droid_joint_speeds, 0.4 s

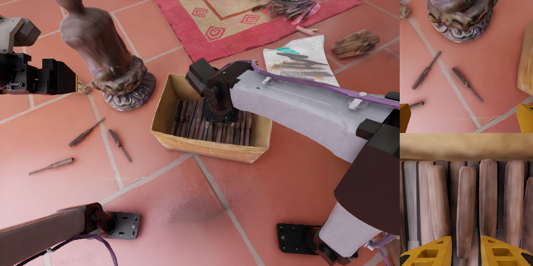R joints 44 117 93 -54 16 48, 345 -30 87, 34 -5 -94, -10 -99 2, 20. L joints 12 78 97 -83 6 10, 278 346 301, 45 -1 -89, 2 -100 2, 93. Camera 57 1 559, 42 6 -90, 6 -100 -4

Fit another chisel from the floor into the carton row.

[-0.01, -0.12, 0.18, -0.30, 0.00, -0.01, 0.78, -0.14, -0.17, -0.61, 0.39, -0.23, -0.47, 0.12]
